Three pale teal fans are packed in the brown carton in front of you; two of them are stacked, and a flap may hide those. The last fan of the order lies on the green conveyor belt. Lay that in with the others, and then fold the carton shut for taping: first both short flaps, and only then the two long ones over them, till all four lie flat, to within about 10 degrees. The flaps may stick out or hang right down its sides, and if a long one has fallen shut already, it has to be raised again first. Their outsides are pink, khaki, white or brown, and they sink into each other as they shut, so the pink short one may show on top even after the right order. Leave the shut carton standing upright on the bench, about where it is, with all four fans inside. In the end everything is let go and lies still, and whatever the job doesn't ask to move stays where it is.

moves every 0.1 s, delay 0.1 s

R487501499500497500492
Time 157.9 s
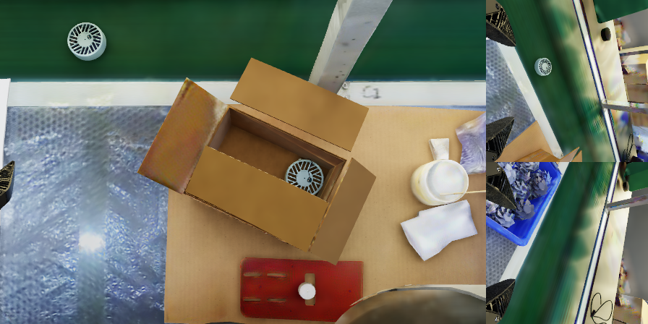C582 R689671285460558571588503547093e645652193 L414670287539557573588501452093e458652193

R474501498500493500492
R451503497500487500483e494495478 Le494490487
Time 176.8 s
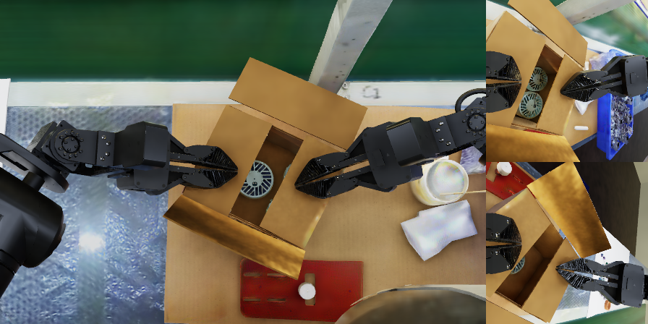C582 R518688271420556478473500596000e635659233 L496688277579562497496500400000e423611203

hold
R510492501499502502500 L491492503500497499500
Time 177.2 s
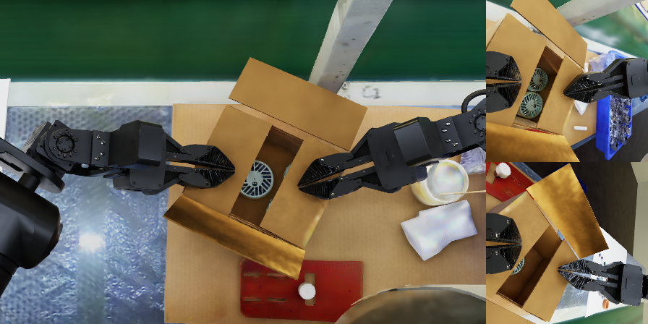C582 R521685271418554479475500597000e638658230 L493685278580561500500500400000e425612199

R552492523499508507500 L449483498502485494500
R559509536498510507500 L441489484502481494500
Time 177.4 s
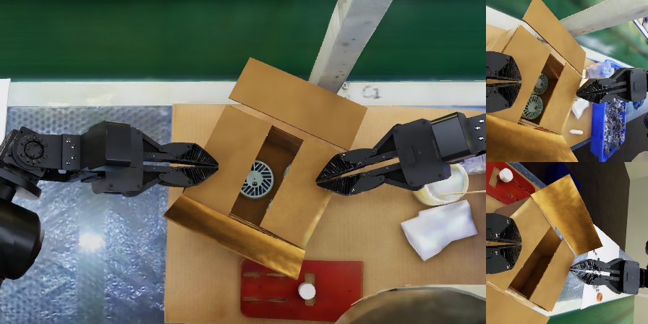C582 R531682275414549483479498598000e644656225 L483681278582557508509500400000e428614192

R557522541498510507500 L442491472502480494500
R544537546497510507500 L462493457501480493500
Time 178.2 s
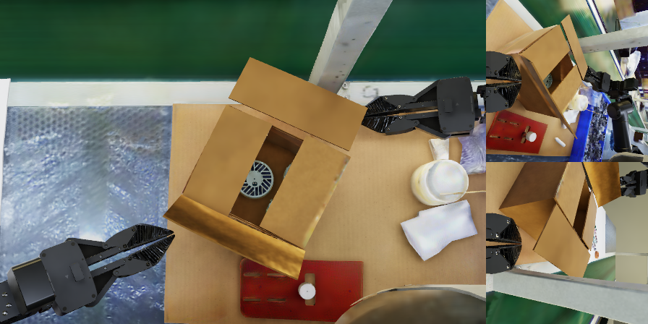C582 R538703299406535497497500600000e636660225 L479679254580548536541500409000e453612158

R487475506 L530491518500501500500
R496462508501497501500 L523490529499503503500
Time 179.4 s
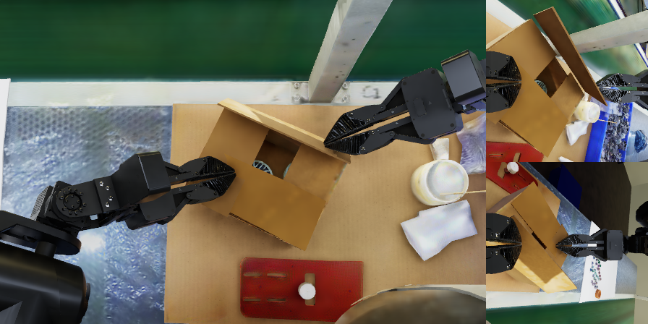C582 R525678281421555474469500595000e635658238 L495688276575561524531500405000e436619179

R491523479502498495500
R495521486
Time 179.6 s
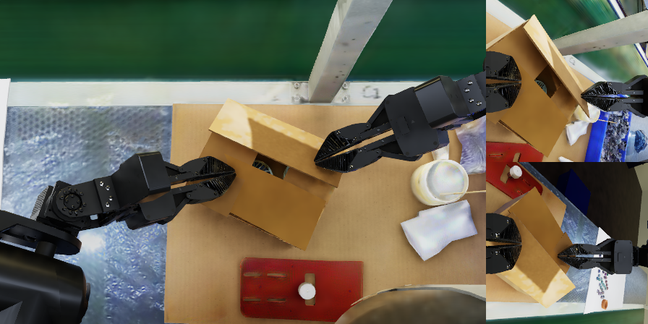C582 R523683278423558474468499595000e634658238 L495688276575561524531500405000e436619179

R498518491
R500511497
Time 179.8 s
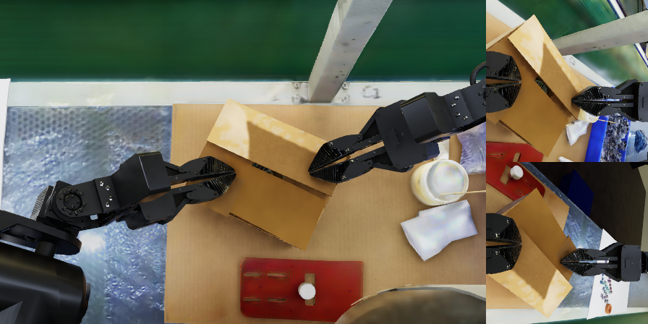C582 R522686276423559474468500595000e634658237 L495688276575561524531500405000e436619179

R501505499
hold
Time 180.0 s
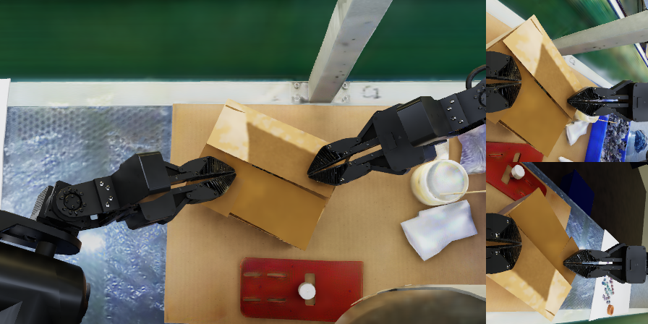C582 R522687275423559474468500595000e634659236 L495688276575561524531500405000e436619179

hold
R507490500500501500514 L493489500500500500514
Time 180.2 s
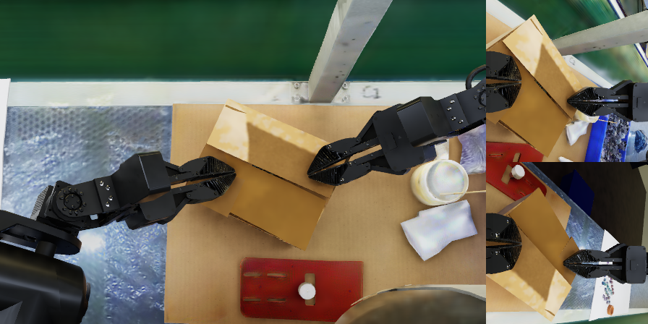C582 R522687275423559474468500595000e635658236 L495688277575561524531500405000e436619179

R513479500500501500510 L487478500500500500510
R526473501500500500536 L474473500501500500536
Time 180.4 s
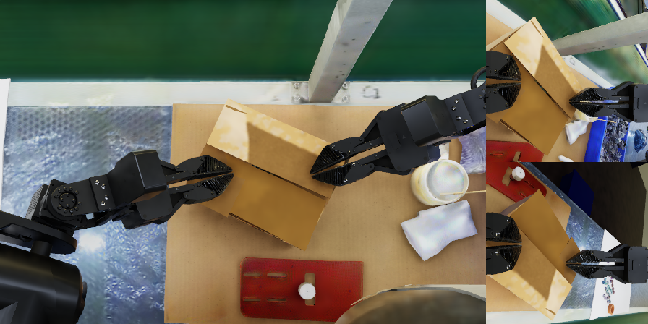C582 R525683275423559474468500595008e637658236 L493684277575561524531499405008e436619178

R536475502501500500530 L464475499501500500530
R542479504501500500540 L455479500501499501540
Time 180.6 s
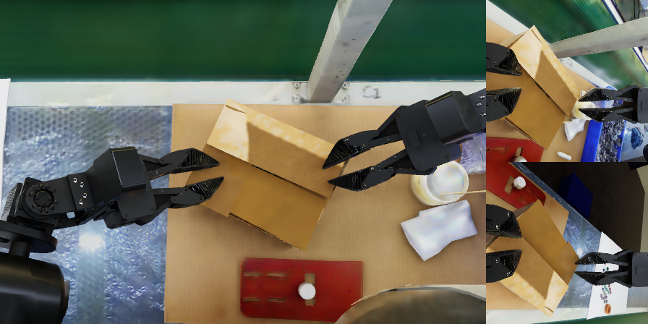C582 R532678275423559474468500595029e641656235 L486678276576561523530499405030e437617177

R543481502500500500536 L454480500500499501535
R536485503500501500540 L462484500500499500540
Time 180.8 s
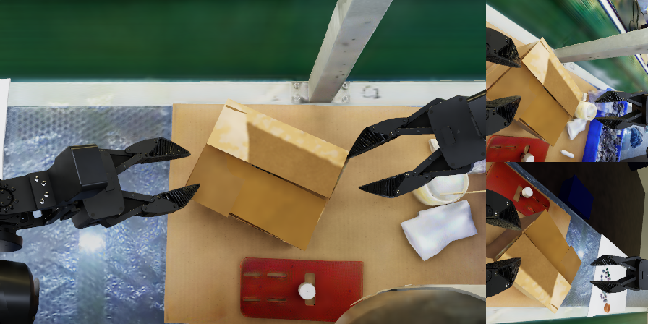C582 R541674275424559474468500595052e647654233 L477675276576561523530499405052e437616177

R527488502500501500527 L471487501501499500527
R514494500500500500515 L485493501501500500515
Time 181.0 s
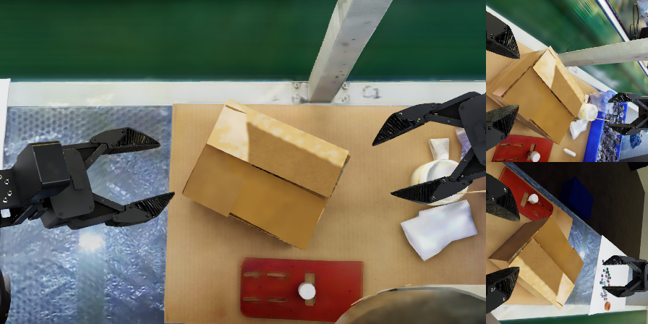C582 R546671275423559474468500595074e650652231 L471672276575561524531499405075e436616177

R505498500501500500506 L495497501501500500505
hold
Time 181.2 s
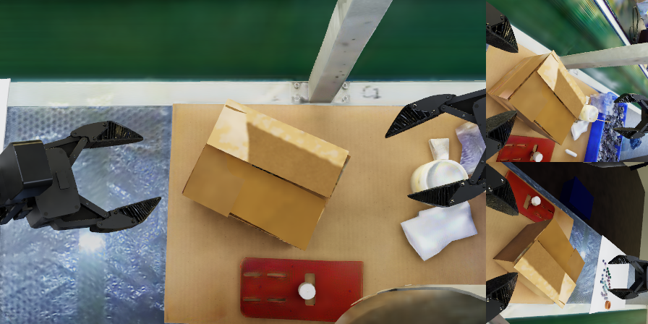C582 R547671275423559474468500595079e651651230 L470672277575561524531500405079e436616177

hold
hold
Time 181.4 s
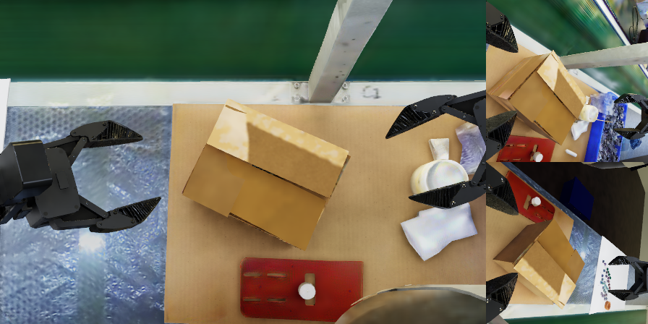C582 R547671275423559474468500595079e651651230 L470672277575561524531500405079e436616177

hold
hold
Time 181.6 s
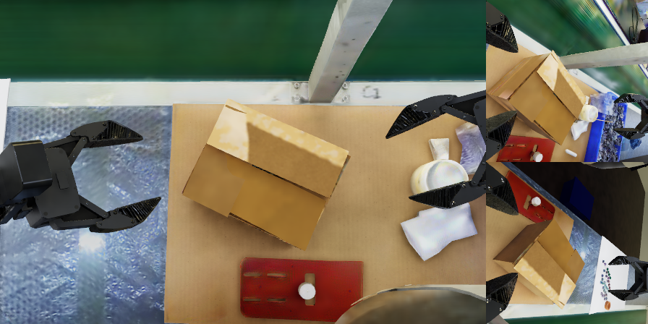C582 R547671275423559474468500595079e651651230 L470672277575561524531500405079e436616177

hold
hold
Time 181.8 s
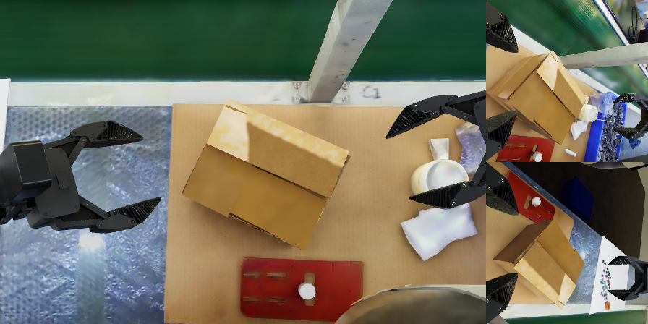C582 R547671275423559475468500595079e651651230 L470672277576561524531500405079e436616177

hold
hold
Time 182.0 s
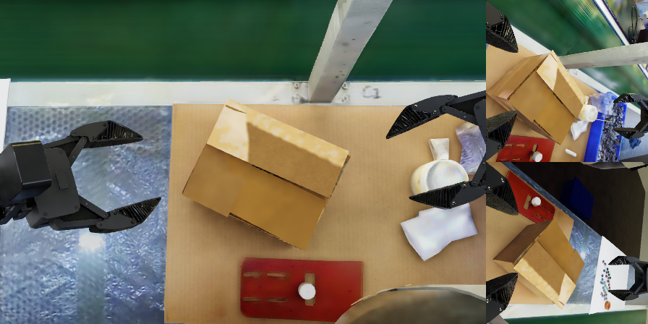C582 R547671275423559475468500595079e651651230 L470672277576561524531500405079e436616177

hold
hold
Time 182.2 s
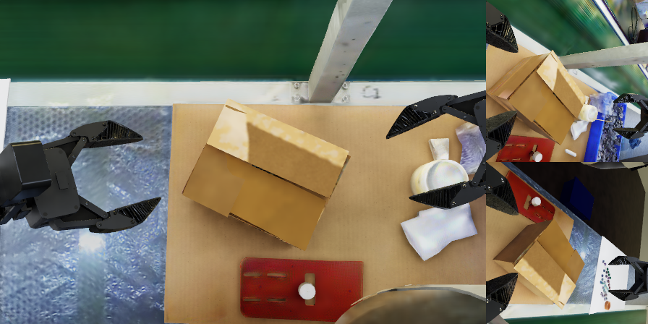C582 R547671275423559475468500595079e651651230 L470671277576561524531500405079e436616177

hold
hold
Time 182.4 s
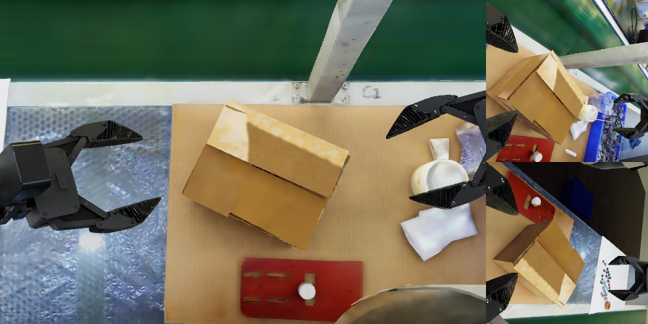C582 R547671275423559475468500595079e651651230 L470671277576561524531500405079e436616177

done
